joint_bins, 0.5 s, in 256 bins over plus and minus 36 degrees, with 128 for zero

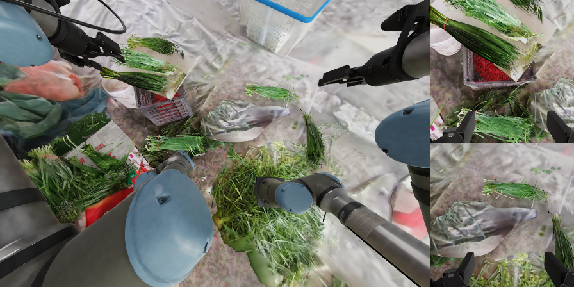R joints -72 -55 -112 -78 84 14, 376 -350 616, 47 2 -88, 4 -100 0, 88. L joints -48 -68 -102 -84 76 22, 425 419 610, 38 0 -92, 30 -95 13, 87. Camera 51 9 946, 28 4 -96, 7 -100 -2

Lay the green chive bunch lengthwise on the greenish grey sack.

128 128 128 128 128 128 255 115 60 167 133 146 32 255
